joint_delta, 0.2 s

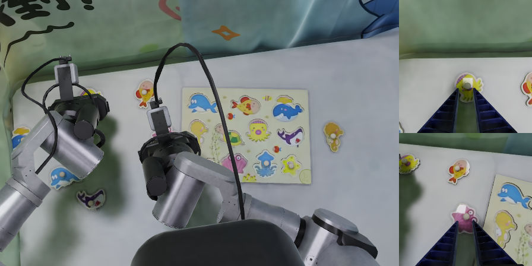R joints -31 -8 49 -94 7 77 -38, 401 21 42, 60 11 -79, 16 -99 -2, 25. L joints -39 38 -45 -85 19 58 36, 518 192 43, 62 0 -79, 0 -100 0, 26. Camera 123 -13 1134, 24 -4 -97, -15 -99 0

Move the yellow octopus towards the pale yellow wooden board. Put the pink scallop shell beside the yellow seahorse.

R483492515505492503511501 L500500500500500500500501
